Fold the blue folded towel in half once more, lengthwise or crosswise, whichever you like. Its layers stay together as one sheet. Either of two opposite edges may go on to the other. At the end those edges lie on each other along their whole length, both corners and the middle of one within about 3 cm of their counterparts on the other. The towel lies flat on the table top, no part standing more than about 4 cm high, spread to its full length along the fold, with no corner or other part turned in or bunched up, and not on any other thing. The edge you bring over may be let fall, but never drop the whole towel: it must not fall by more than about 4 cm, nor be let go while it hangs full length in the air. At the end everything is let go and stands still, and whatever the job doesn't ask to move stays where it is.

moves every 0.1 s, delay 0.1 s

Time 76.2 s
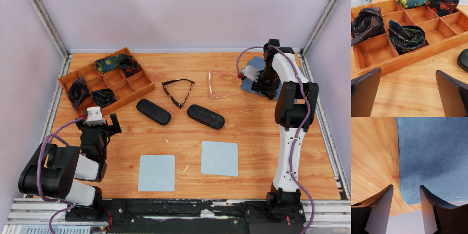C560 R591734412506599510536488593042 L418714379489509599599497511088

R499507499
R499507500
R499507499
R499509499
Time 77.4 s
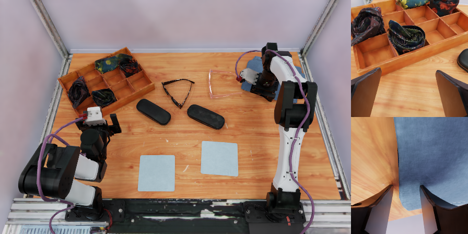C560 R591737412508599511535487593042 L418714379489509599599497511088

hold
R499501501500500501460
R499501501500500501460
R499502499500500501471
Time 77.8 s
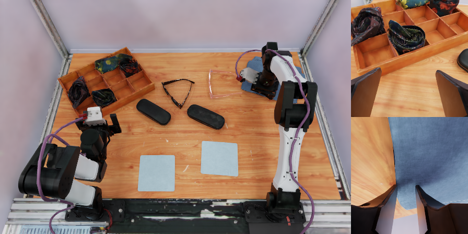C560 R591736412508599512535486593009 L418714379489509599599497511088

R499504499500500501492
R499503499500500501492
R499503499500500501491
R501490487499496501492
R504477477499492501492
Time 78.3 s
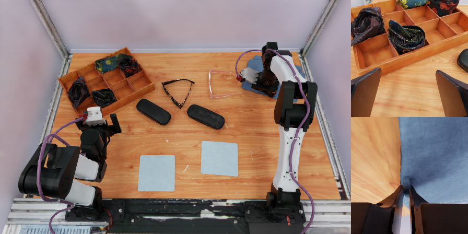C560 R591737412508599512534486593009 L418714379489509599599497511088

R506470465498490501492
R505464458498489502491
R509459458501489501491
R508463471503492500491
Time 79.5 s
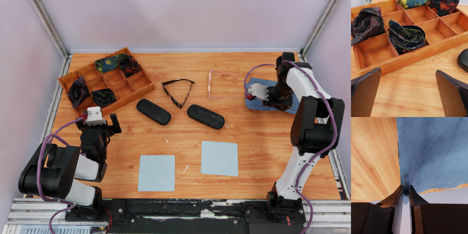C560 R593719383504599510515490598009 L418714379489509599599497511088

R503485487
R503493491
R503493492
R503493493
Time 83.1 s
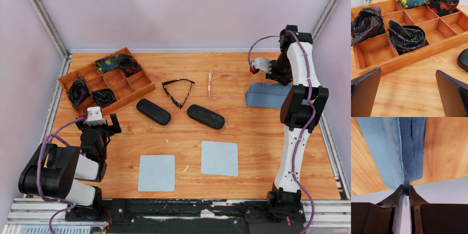C560 R599719414503599510515489598009 L418714379489509599599497511088

R503516520505500500506
R503504518506500500500
R502502513504500500514
R501501511504500500513
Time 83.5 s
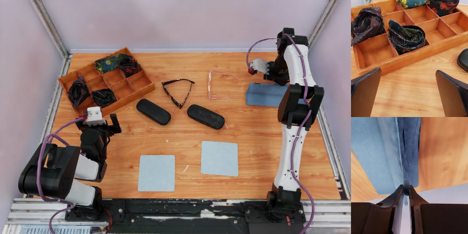C560 R599723418503599513515487598011 L418714379489509599599497511088

R501495508505500500529
R500489505506500500519
R498475493507500499528
R497455483511500499516
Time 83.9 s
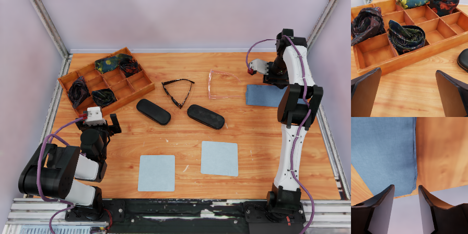C560 R599727417503599512515488598043 L418714379489509599599497511088

R496435476517500498516
R496424478522500497506
R498441490520500498500
R500465502514500498500
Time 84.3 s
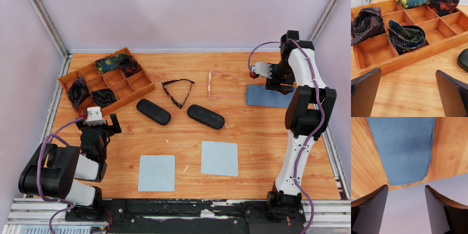C560 R597710406505597523515477596059 L418714379489509599599497511088

R501489509508500499500
R501503507
R500503504
R500500504
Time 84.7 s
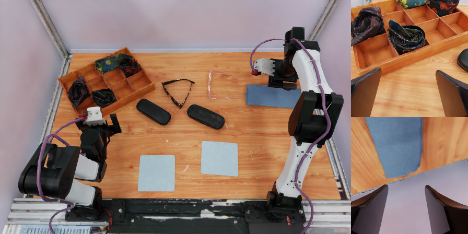C560 R598707407506596528515471595059 L418714379489509599599497511088

R500500504
R500500502
hold
hold
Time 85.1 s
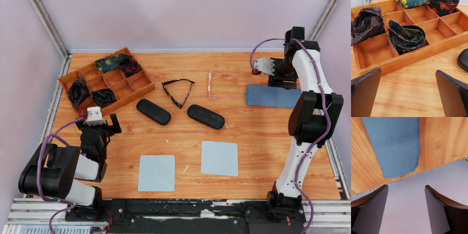C560 R598707408506595530515470594059 L418714379489509599599497511088

hold
hold
hold
hold
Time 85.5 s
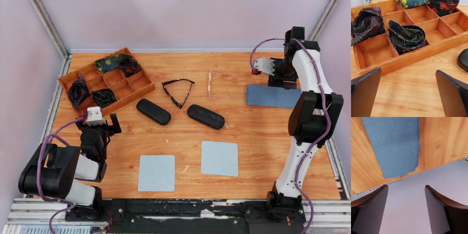C560 R598707408506595530515470594059 L418714379489509599599497511088

hold
hold
hold
hold
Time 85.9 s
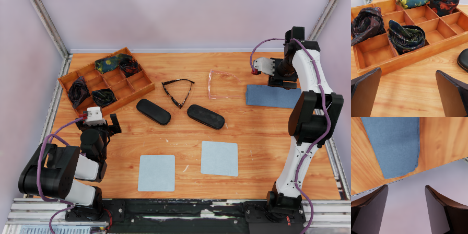C560 R598707408506595530515470594059 L418714379489509599599497511088

hold
hold
hold
hold
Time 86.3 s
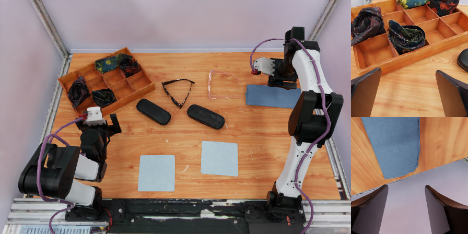C560 R598707408506595530515470594059 L418714379489509599599497511088

done
